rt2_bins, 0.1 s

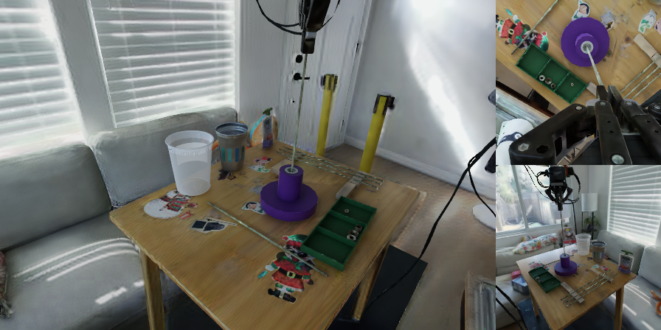R 558 -24 362, 0 -1 -100, 51 -86 1, 7. Camera 380 534 424, 41 -77 -48, -88 -48 2

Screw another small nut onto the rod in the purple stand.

0 128 128 129 128 128 129 255
